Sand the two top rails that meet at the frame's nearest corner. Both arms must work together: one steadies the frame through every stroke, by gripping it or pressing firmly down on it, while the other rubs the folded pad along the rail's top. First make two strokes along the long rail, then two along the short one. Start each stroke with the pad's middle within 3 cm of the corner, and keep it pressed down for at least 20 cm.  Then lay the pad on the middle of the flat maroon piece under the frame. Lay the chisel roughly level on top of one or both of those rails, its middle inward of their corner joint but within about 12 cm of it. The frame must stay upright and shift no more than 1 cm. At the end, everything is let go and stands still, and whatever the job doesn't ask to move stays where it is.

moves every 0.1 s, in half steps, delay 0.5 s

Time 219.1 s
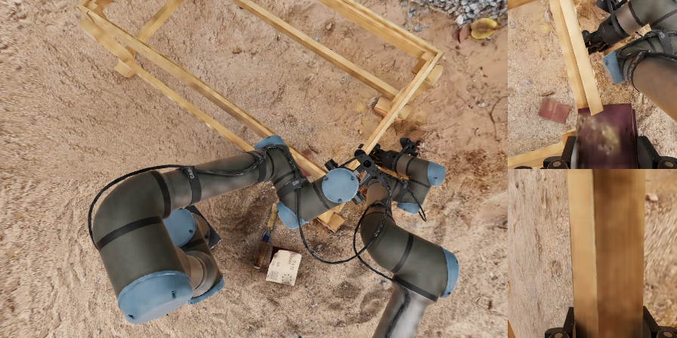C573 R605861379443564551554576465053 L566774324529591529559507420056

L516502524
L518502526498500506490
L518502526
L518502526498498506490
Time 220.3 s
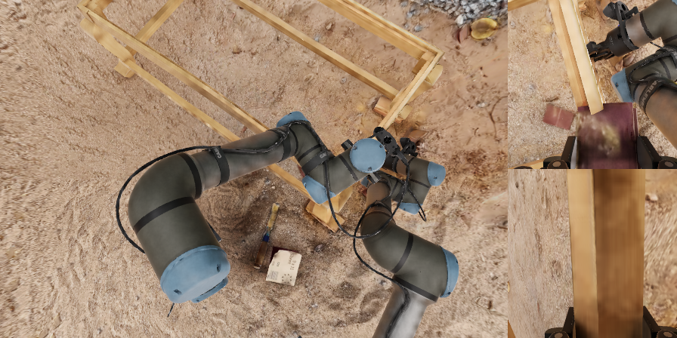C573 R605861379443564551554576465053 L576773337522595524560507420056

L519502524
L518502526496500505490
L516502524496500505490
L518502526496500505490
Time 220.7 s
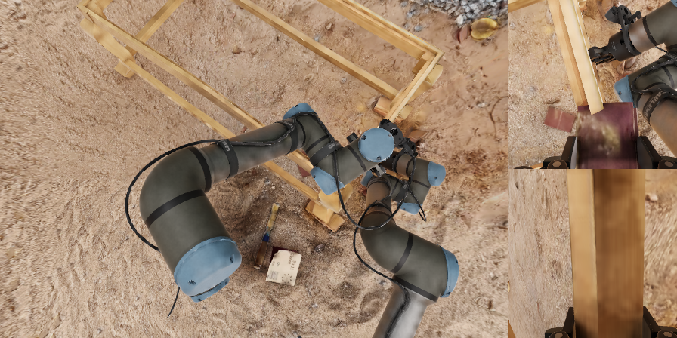C573 R605861379443564551554576465053 L579773341520595522559506420056

L518502526498500506490
L518502526
L518502526498498506490
L518502526
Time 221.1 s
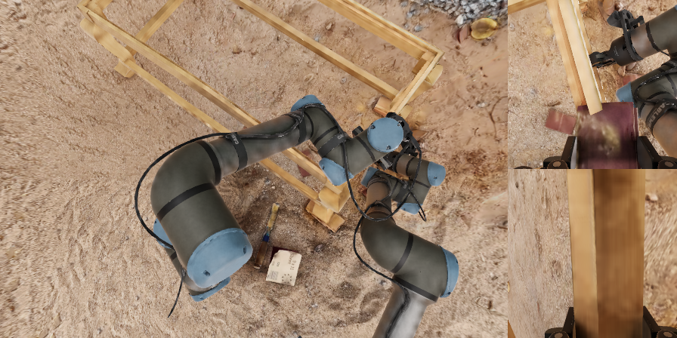C573 R605861379443564551554576465053 L583773345518596521559506420056

L518502526496498505490
L516504527
L518504526496500505490
L518504526
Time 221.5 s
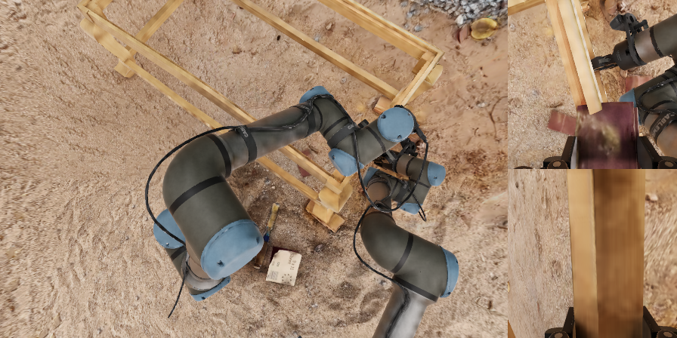C573 R605861379443564551554576465053 L586772350515597519559507420056

L518502526496500505490
L516502524
L511502518
L508504515497500503490
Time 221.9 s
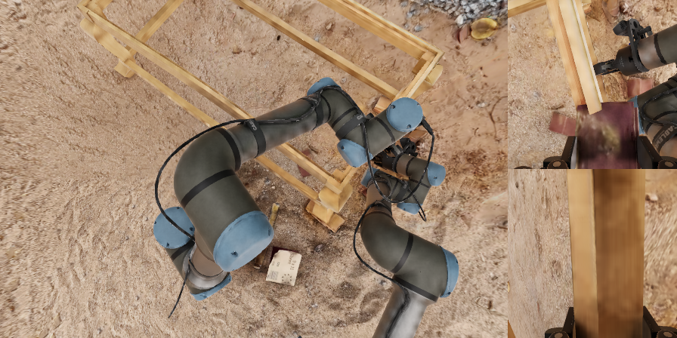C573 R605861379443564551554576465053 L590772354513598518560507420056

L510504516
L511504518
L510504516497500503490
L508504515
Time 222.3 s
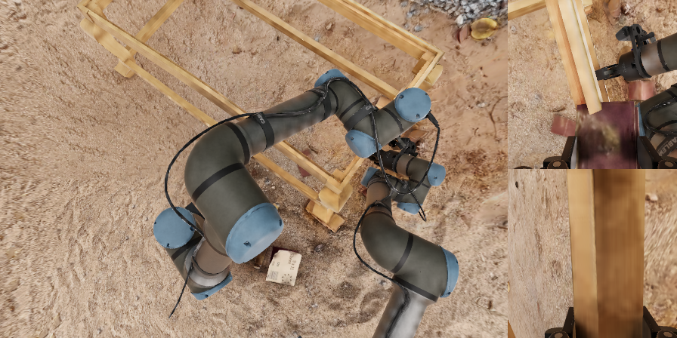C573 R605861379443564551554576465053 L593772358511598516559506420056

L508504515
L508504512
L503504508
L503496508
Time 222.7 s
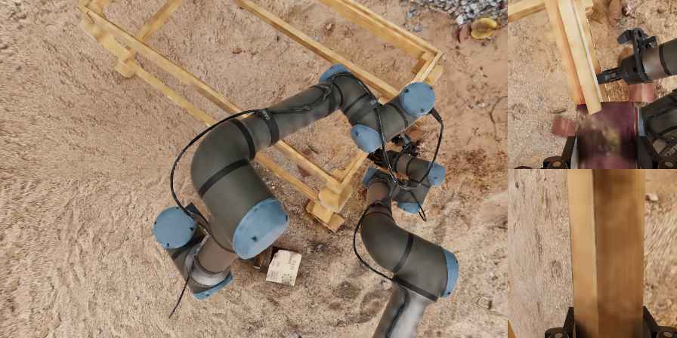C573 R605861379443564551554576465053 L595772361510598515559506420056

L503488508
L503478508
L500474506
L499482504
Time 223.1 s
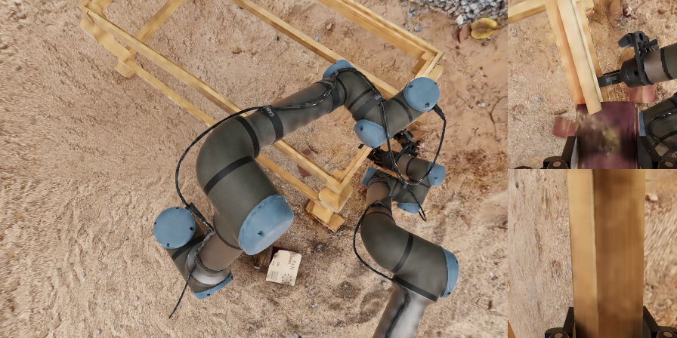C573 R605861379443564551554576465053 L597771363509599514559506420056

L499490502
hold
hold
hold
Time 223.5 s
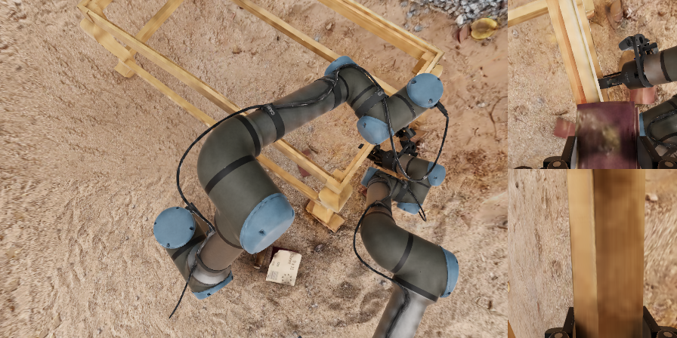C573 R605861379443564551554576465053 L598769364509599514559506420056

hold
L492498488499500502490
L469496453
L437496404496500505490
L406498364495500506490
L385504346495498509490
L373514344496498507490
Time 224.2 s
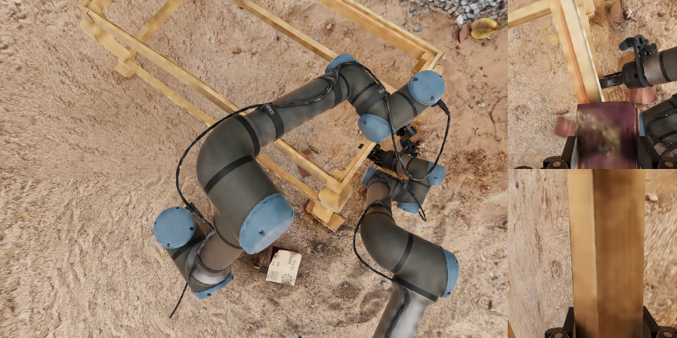C573 R605861379443564551554576465053 L597767364509599514559506420056

L376520356496500507490
L393522385
L429516426497500503490
L468510467
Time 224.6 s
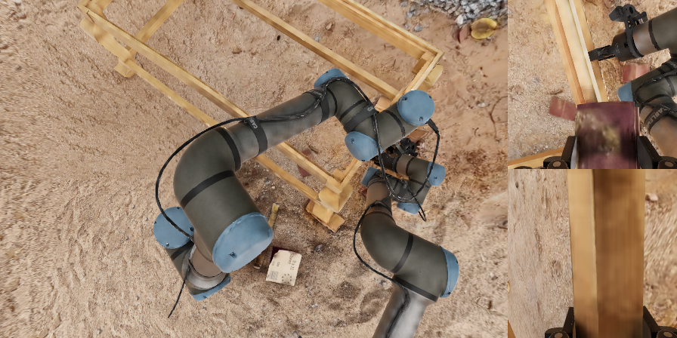C573 R605861379443564551554576465053 L585767346506599512559506420056

L494502492
hold
hold
hold
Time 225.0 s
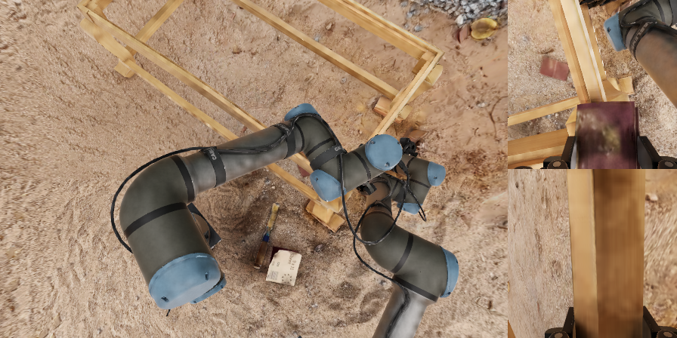C573 R605861379443564551554576465053 L564770322502600509559507419056

L500506500
L502512501
L502518501
L502518501
L500516500
L500514500
L503510503499500502490
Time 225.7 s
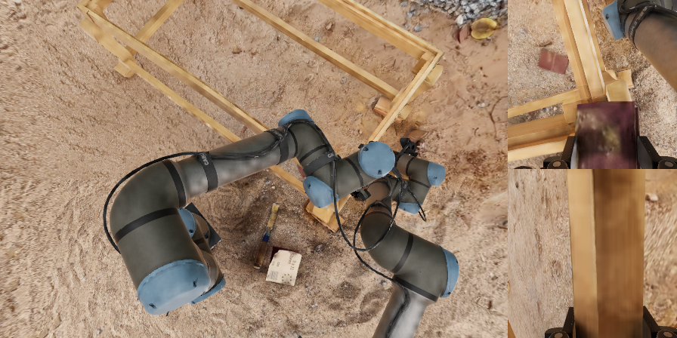C573 R605861379443564551554576465053 L561771319502600509559506420056

L505508507499500504490
L511504512498500506490
L511504518
L514504520497500503490
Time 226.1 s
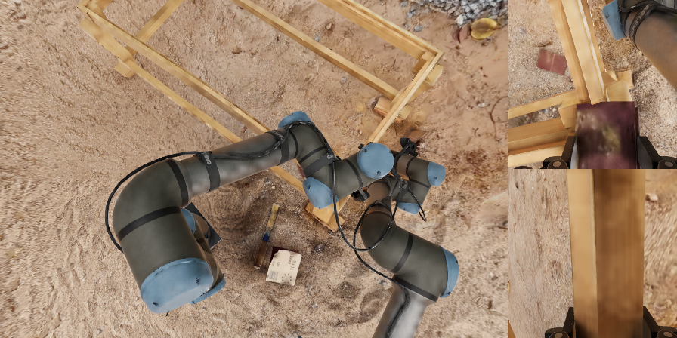C573 R605861379443564551554576465053 L562774320502600509559506420056

L516506521496500505490
L519504524496498505490
L518502526496498505490
L518500526496498505490
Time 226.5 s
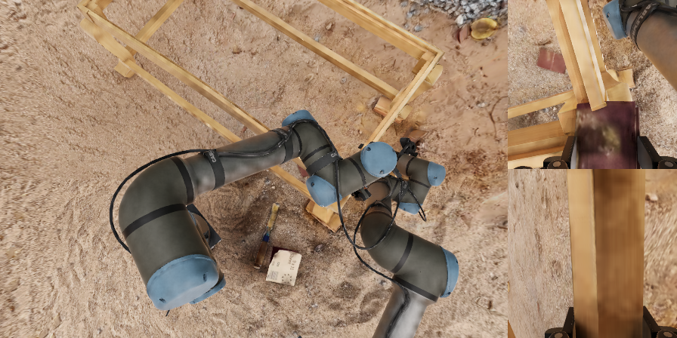C573 R605861379443564551554576465053 L563775321499600508559507420056

L518500526496500505490
L519500527498500506490
L519500527
L519502527498500506490
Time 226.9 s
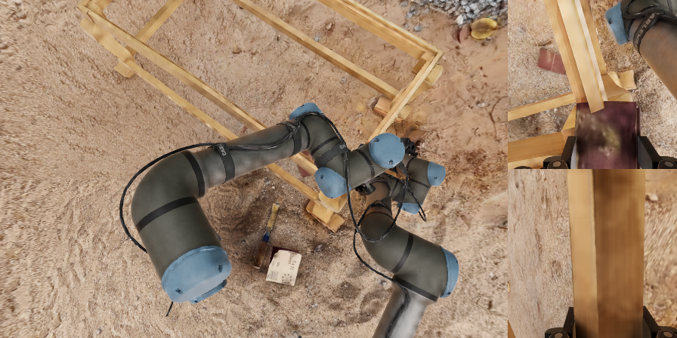C573 R605861379443564551554576465053 L566775324497600506559507420056

L518502526
L519502527496500505490
L519500527
L519500527496500505490
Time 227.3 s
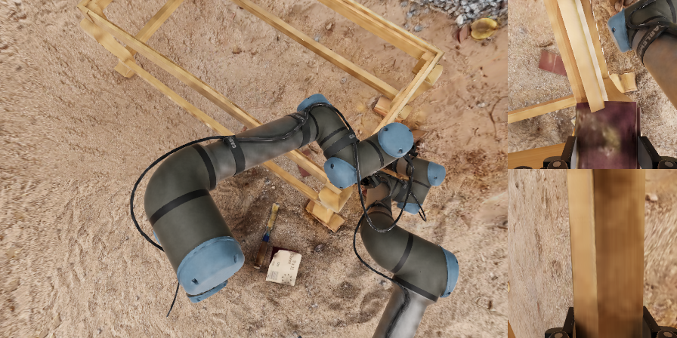C573 R605861379443564551554576465053 L569774329494600504559507420056

L518500526
L518500526496498505490
L519502527496498505490
L519502527496500505490
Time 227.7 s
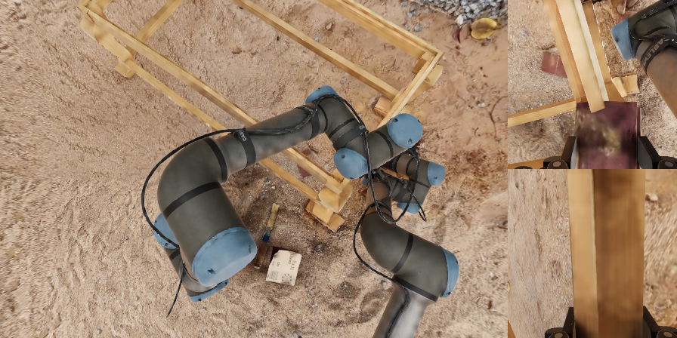C573 R605861379443564551554576465053 L573774333492600503559507420056

L519502527498500506490
L518502526
L519502527498498506490
L519502527
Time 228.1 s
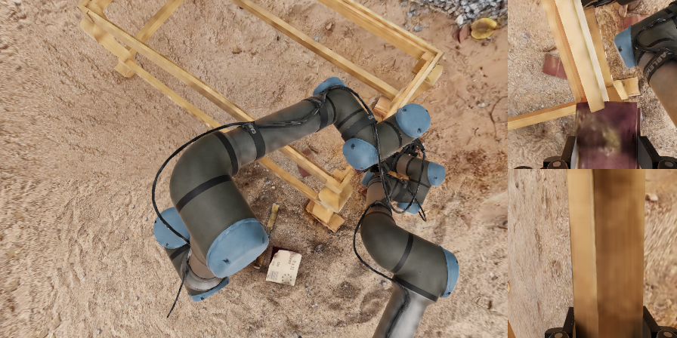C573 R605861379443564551554576465053 L576774337490599500559506420056

L519500527496500505490
L518502526
L518502526496500505490
L519502527496500505490
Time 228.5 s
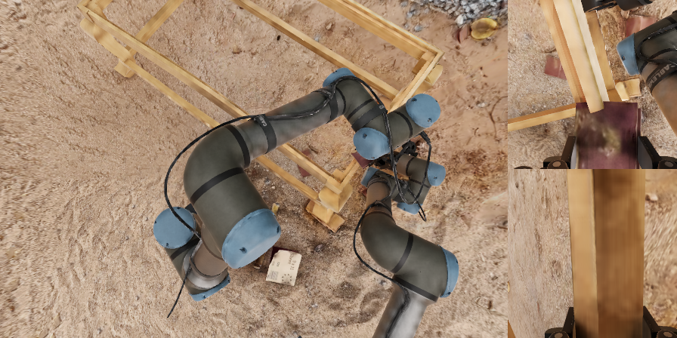C573 R605861379443564551554576465053 L580773342487599499559507420056

L519502527496500505490
L518502528496500505490
L518502528
L518502528498498506490
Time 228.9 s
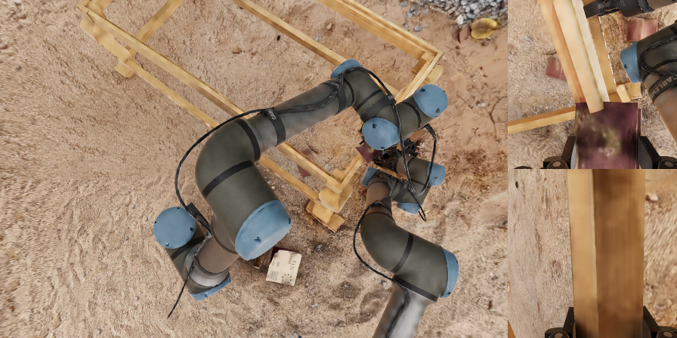C573 R605861379443564551554576465053 L583773346485599497559507420056

L519504527
L519504527498500506490
L519504527496500505490
L518502528496500505490
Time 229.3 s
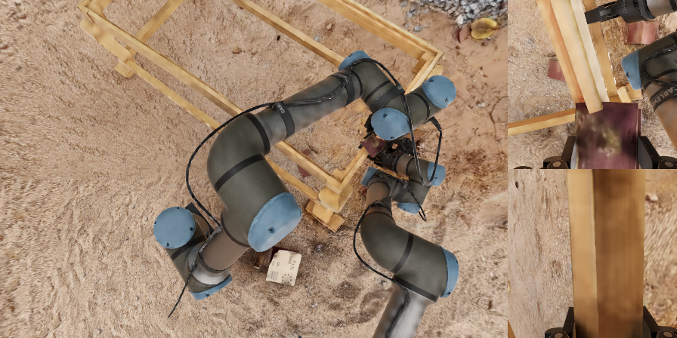C573 R605861379443564551554576465053 L587772350482598495559506419056

L518504528496498505490
L518504528
L518504526496500505490
L511504518
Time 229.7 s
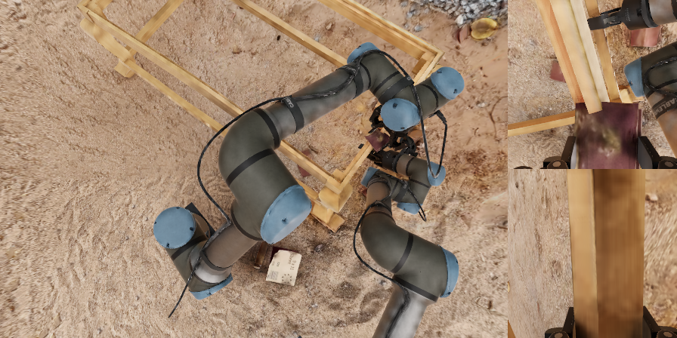C573 R605861379443564551554576465053 L590772355480598493559507420056

L510504516
L510504516500500503490
L513502519
L510496516
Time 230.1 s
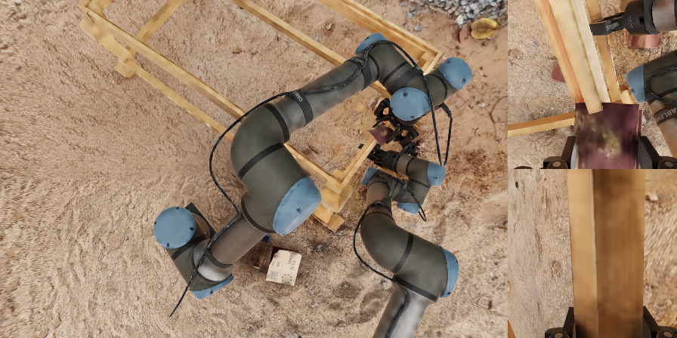C573 R605861379443564551554576465053 L594772359477597491559506420056

L508488512
L503478508
L500474506
L497472503
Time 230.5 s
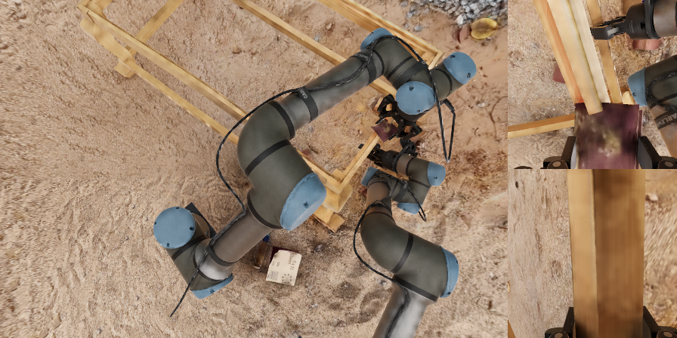C573 R605861379443564551554576465053 L596771362476597490559507420056

L497470503
L499480502
L499490502
hold
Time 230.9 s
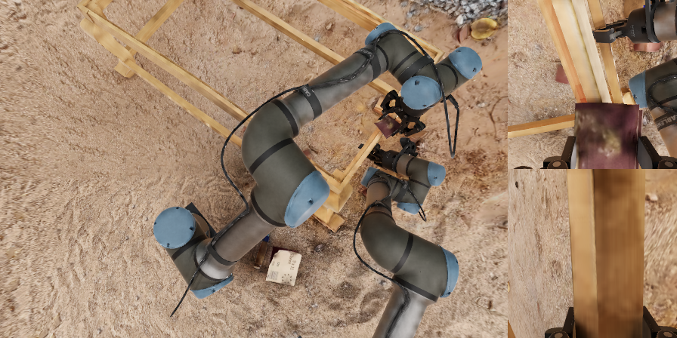C573 R605861379443564551554576465053 L597768364475596490559507420056

hold
L480502523492488493490
L438504566480462477490
L401500600472438462490
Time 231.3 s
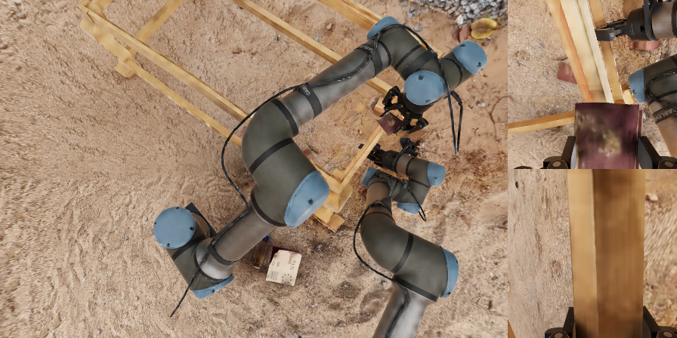C573 R605861379443564551554576465053 L597764364475596490559507420056

L406496588476442464490
L451494545489470480490
L487498512497492495490
hold
hold
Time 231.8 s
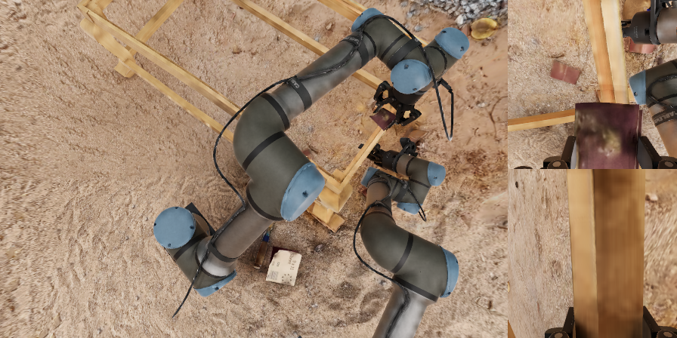C573 R605861379443564551554576465053 L590765371485597480570496429056

hold
hold
L500530506500500503490
L497604521499502507490
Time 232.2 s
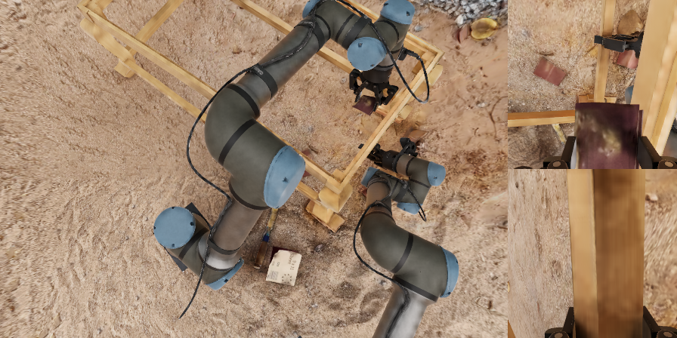C573 R605861379443564551554576465053 L581764379502596471581481444056

L486708535497504516490
L464802535492506522490
L469716521494504516490
L451740502494506516490
L425778483493506520490
L430744480493506518490
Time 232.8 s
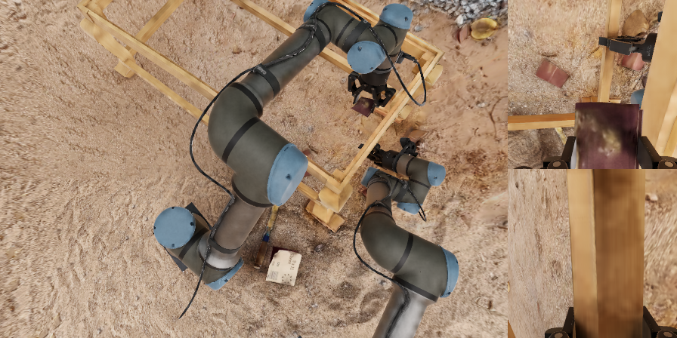C573 R605861379443564551554576465053 L581775381499596471581484444056

L419718465493506518490
L407712449494506516490
L417682452494504516490
L433626455497504510490
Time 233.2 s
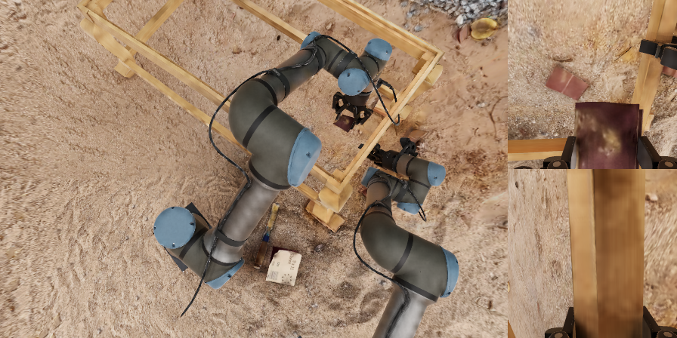C573 R605861379443564551554576465053 L574821384487594468580491441056

L455582469496504507490
L463566473498502506490
L491516495
hold
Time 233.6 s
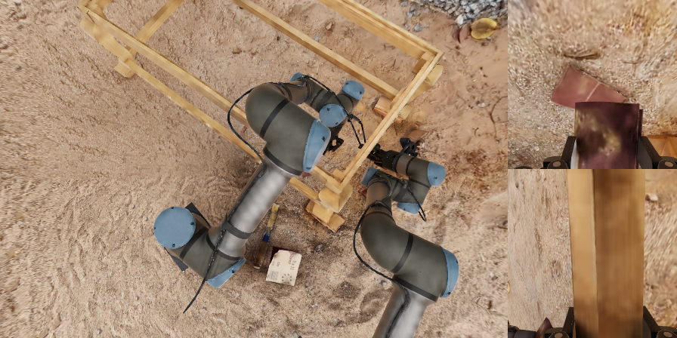C573 R605861379443564551554576465053 L558865377475590464579498439056

hold
hold
R498500499500500500535 L499510502
R498500499500500500535 L499522502
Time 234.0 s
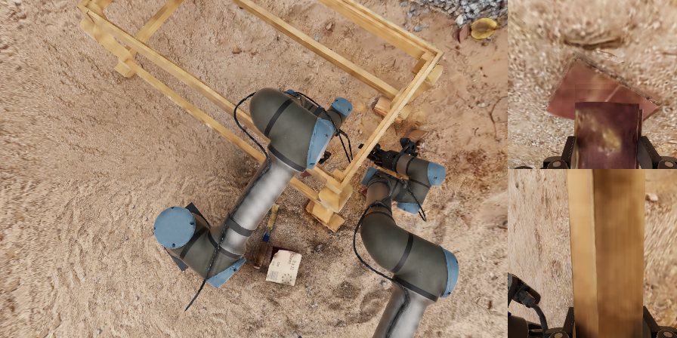C573 R605861379443564551554576465053 L550880372470588463578500437056

R500498497500500500535 L498532499
R503494497500500500528 L500534500
R509486492500500500516 L500528500
R516480487 L500524500
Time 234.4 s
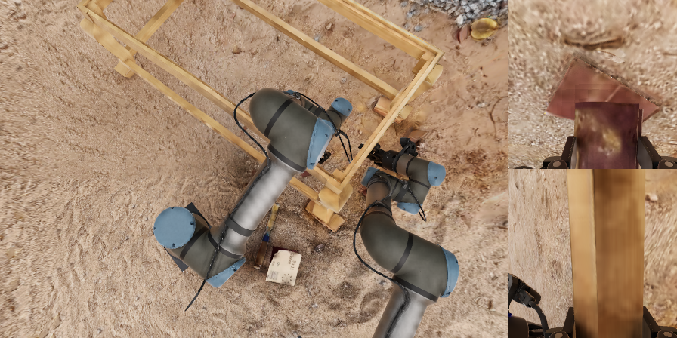C573 R605861379443564551554576465053 L550880372470588463578500437056

R520476486 L498516499
R519476484 L500514500
R519476484 L500508500500500500515
R517476486 L500506500500500500515
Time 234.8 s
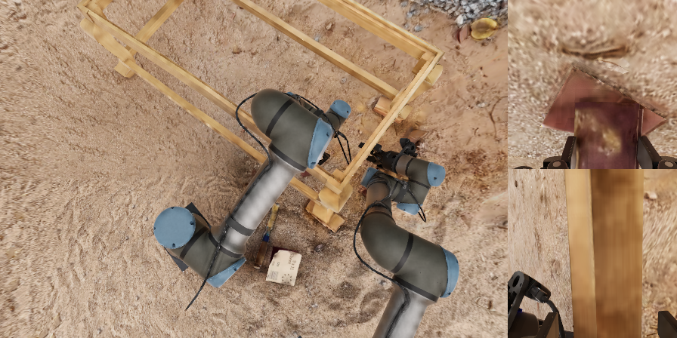C573 R605862378443564551554576464086 L550885372470588463578500438056

R512482492 L500504500500500500515
R511482494 L498502499500500500526
R509482492 L498502499500500500517
R512480492 L498500499500500500516
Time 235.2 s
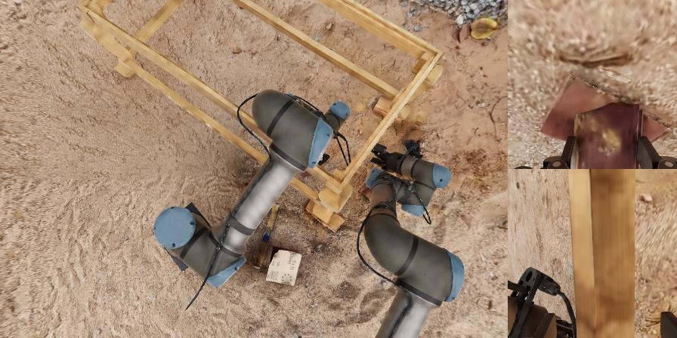C573 R608858376443564551554576464088 L550887372470588463578500438056

R508478494 L500494500
R507472495 L500488500
R504466498 L500478500
R503464500 L500472500
